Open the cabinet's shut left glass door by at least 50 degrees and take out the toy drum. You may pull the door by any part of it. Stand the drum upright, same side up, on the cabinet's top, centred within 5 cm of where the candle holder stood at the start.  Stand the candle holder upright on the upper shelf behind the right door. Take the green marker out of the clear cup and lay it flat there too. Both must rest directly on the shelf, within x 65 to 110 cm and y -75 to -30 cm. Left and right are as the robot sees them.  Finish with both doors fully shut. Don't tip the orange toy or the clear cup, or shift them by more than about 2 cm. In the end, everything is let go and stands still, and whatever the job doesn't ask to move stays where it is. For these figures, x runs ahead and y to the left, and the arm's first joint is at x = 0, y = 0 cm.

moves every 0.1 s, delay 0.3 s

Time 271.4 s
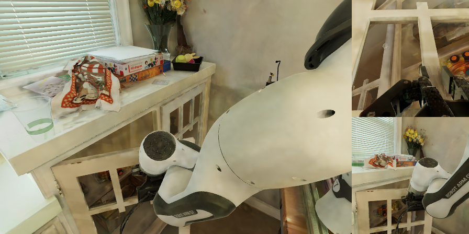C531 R475639374486581557403500477025e554519281

R497499449505521501490
R495499460505518500490
R495499469505516500490
R496499481505512499490
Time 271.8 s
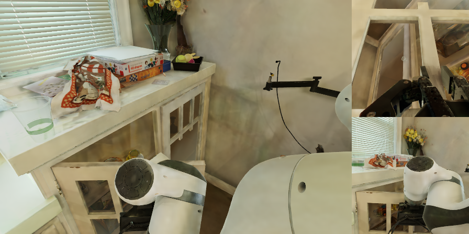C531 R478639355499581559400500497025e564525267

R497499490505508499490
R499499499504505499490
R500499504504503499490
R500499507504502499490
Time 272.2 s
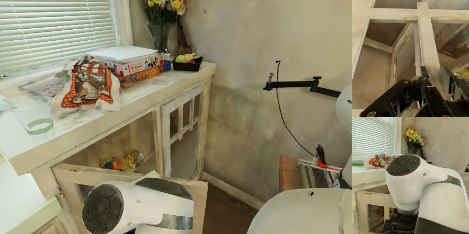C531 R477639342508581558401500514025e568529263

R501499507504501500490
R501499507504501500490
R501499507504501500490
R500499507504501500490
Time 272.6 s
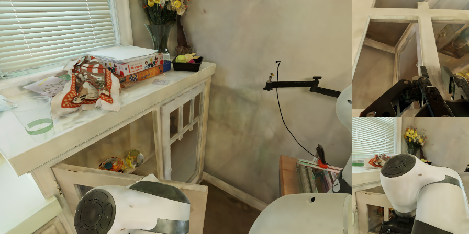C531 R476639342509581558401501515025e567530263

R500499506503502500490
R500499504
R500499502
hold
hold
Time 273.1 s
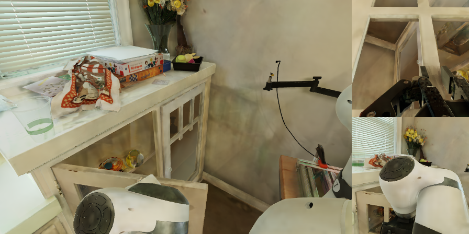C531 R477639343510579561401501515025e567531263

R499499498
R499499498
R499499498
R499499498
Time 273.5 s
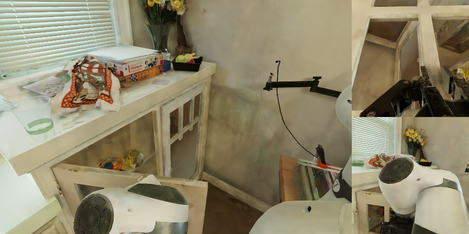C531 R477639344510578561401500516025e567532263

R499499498
R499499498
R499499498
R499499498500499500540
R499498498500499500540
R498497495498499501540
R497496491496499501540
R495490482492499501540
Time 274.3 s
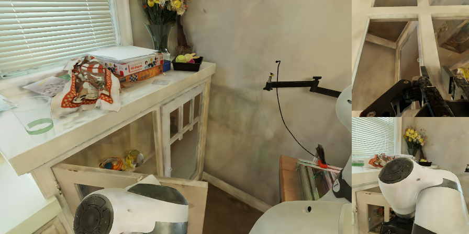C531 R477639344511578561401500517033e567532263

R494485474488498502531
R494474468484496502522
R497464465481494502513
R502450467478490501500
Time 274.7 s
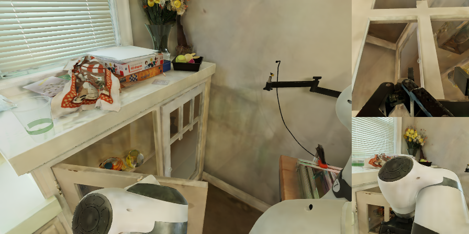C531 R476638342510579560401500517064e568530263

R508441469477488500500
R512436470476486500500
R515434471475484499500
R517440479478482499500
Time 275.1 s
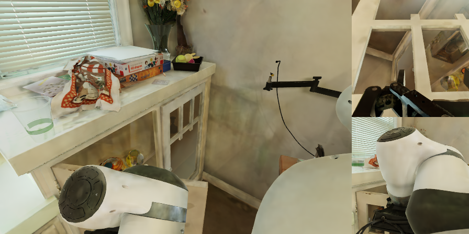C531 R472625334504587549401499511082e571516266

R517445488481480498500
R517459508487478498500
R517471524491476497500
R515483543497474498500
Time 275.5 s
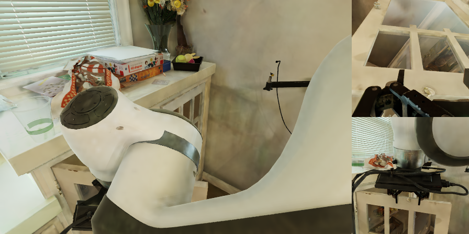C531 R473607329499594534400499500082e577499273

R511490555501472499500
R509497561504471499500
R506501565505471500500
R503512567506473500500
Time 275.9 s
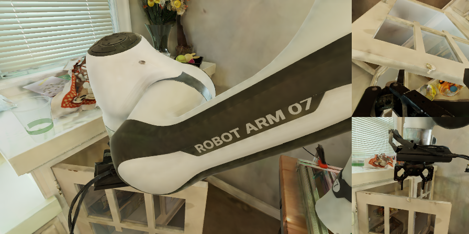C531 R476597338496596528402502481082e581487283

R500521569507475501500
R498530563507478502500
R496535558507481502500
R495535552507483502500
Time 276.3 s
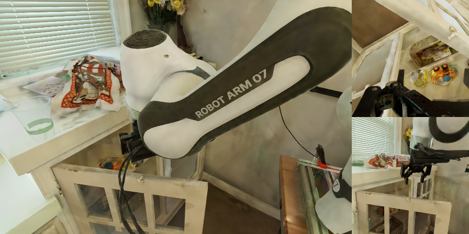C531 R478598362490594533410505457082e577483292

R493534549507484503500
R493533548507485503500
R494533549508486503500
R494532549508487502500
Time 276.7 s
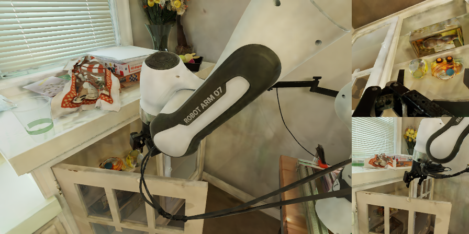C531 R478608378484591537416507447082e568485301

R493532548509488502500
R491533547508488502500
R489534545508488502500
R488535543507488502500
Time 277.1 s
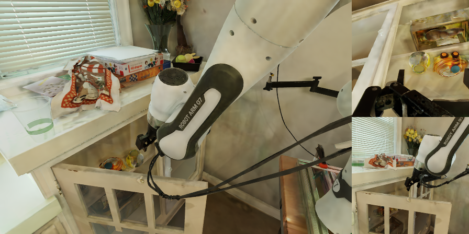C531 R477618391477589540421507439082e559489312

R487536541506488502500
R485538537505488503500
R483540535503487503500
R481543532502487504500
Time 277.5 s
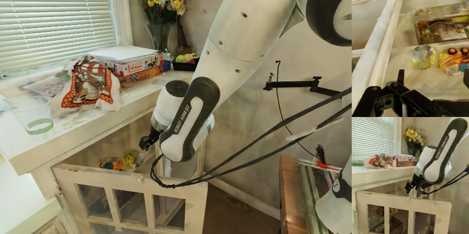C531 R475627403472586542426508433082e551495326

R479545531501487504500
R477549531500487505500
R475553530499487506500
R477547525500488506500
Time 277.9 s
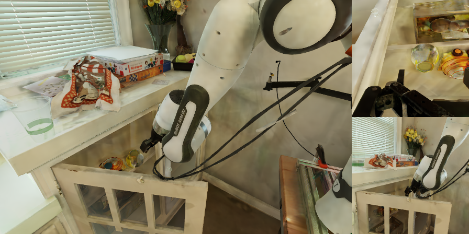C531 R471639414465586538433505426082e547504345

R480539521501490505500
R484526513502492504500
R486515504502494503500
R489507499503495502500
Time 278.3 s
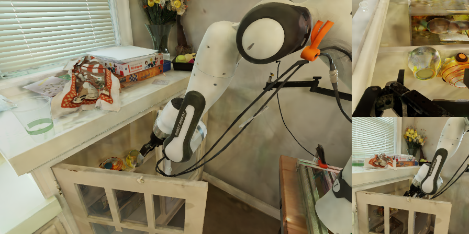C531 R467650421460586532438500421082e547513360

R492504497503495501500
R495504497503495501500
R497505498503495501500
R498505498502496501500
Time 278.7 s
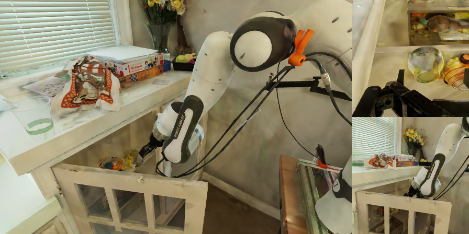C531 R464654423457585531440499420082e547519365

R500504499
R500502501
R500500502
R500499502
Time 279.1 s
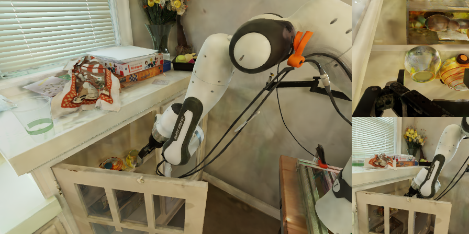C531 R464655422455584531443500418082e547520365

hold
hold
hold
hold
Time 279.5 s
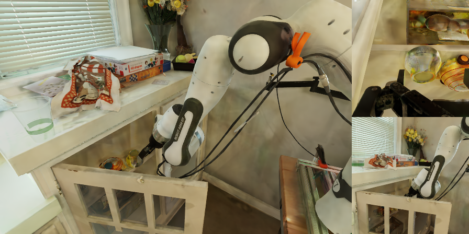C531 R463656423455583531443500418082e547521366

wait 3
R497501502
R494502505501500501500
R484506512502500503500
R476510518504500504500
R469515524505501506500
R464519528506501507500
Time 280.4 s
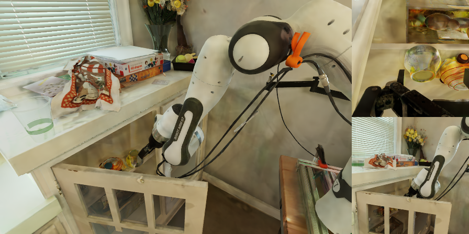C531 R463655423454583531443500418082e547522367

R464522530506501507500
R465525530506501507500
R469526526505501506500
R473527523504501505500
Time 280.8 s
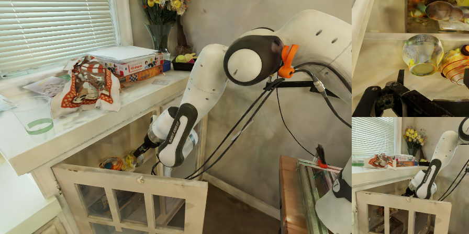C531 R455658428450580534444500417082e545530368

R477525519504501504500
R479522516503501503500
R483517512502501502500
R486512510
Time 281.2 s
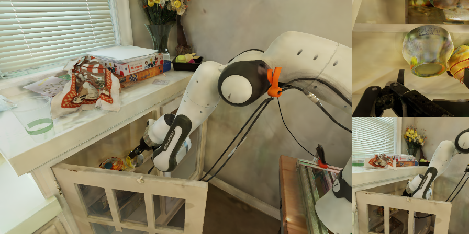C531 R447666434446576537444500417082e544544369

R490507507
R493504505
R495503504
R496503503
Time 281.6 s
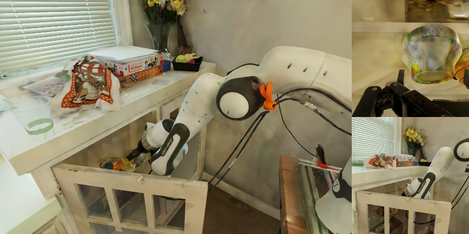C531 R444669436444574538444500417082e545552369

R497503502
R498502501
R499502500
R499501499
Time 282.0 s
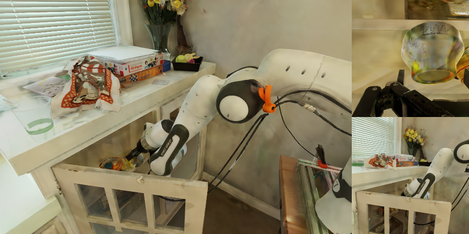C531 R443670437444574538444500417082e545554369

R499501498
hold
hold
hold
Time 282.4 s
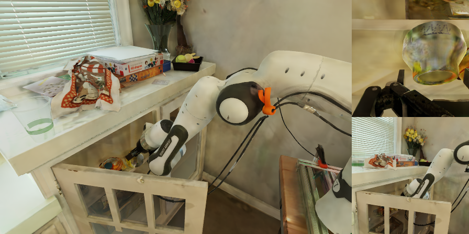C531 R442670438445574538443500418082e545555369

hold
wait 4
R501499500500500500460
R501499500500500500460
R501499500500500500460
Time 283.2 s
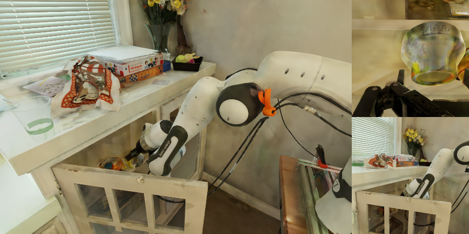C531 R442670438445574538443500418082e544555368

R501500500500500500460
R501499500500500500460
R501499500500500500460
R501497499500500500460
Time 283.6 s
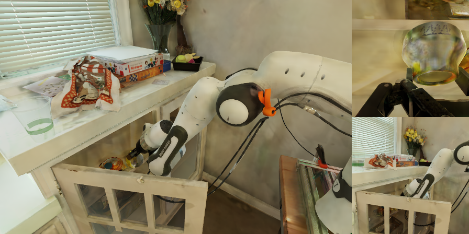C531 R442670438445574539443500418062e544555368

R501494499
R505490496
R509486493499500499490
R518483487
R525481481498500498490
R534481473497500496490
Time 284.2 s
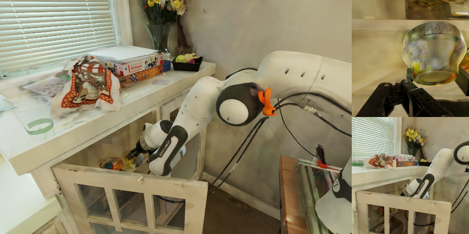C531 R443670437445574538443501418062e544554368

R540480467495499495490
R547476463494500493490
R552472461494501492490
R557460467495505492490
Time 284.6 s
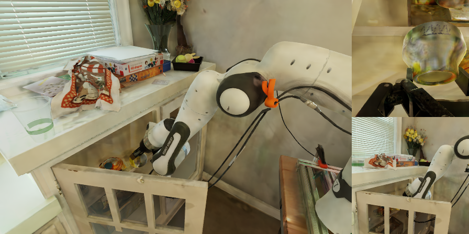C531 R450668434447576538442501418062e544545368

R561450474496508493490
R566436485499514493490
R569426493501518493490
R568419499501519494490
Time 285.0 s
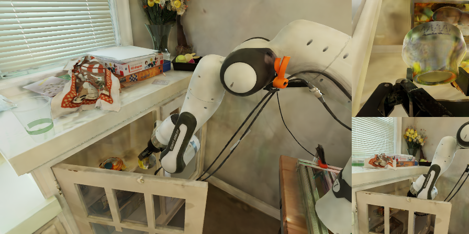C531 R462663429453581536440501420062e545532366

R566417501500519495490
R560417506498515497490
R556418511496512498490
R551419516495508499490
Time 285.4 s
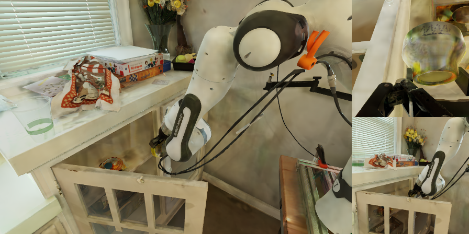C531 R481642433467581547426508434062e548510355

R548418520494506499490
R544418521494503499490
R540418520494501500490
R537420519494500500490
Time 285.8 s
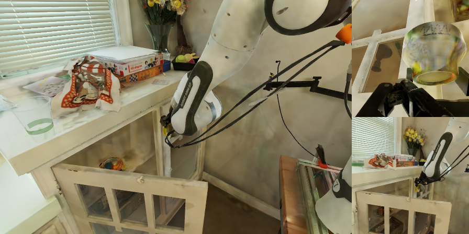C531 R495618443474582551418509444062e557492347

R536422519494499500490
R531424521495498501490
R525426524497497502490
R507429532500493504490
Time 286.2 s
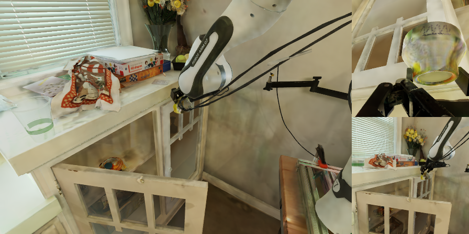C531 R507593454477584549415507448062e571479344

R491432538503490506490
R472442546507487508490
R458451551509486509490
R450470553508489507490
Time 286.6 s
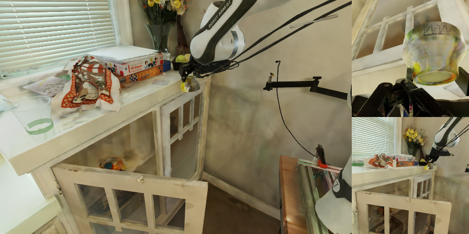C531 R513572464473584547416503447062e583473345

R447486556508492504490
R447503556506495501490
R447515557505497500490
R454523551504498499490
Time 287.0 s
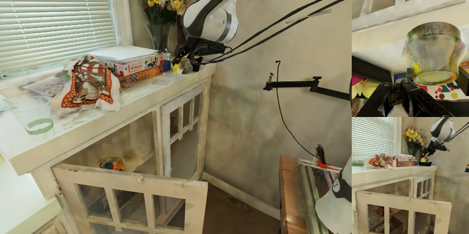C531 R502558477459577549421497438062e582476351

R461526545504499499490
R472528534503499499490
R480528525
R487523518
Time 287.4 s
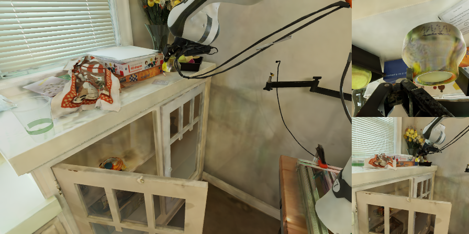C531 R489563488458575551422499438062e571485359

R491518515
R493510512503498501490
R494505511503498501490
R495501509503498501490
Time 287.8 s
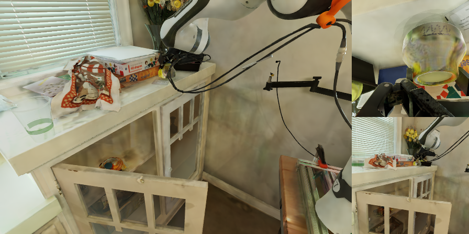C531 R485572492459576550422499438062e566492363

R496501508503498500490
R496501508503499500490
R496501508503499500490
R496501508503499500490
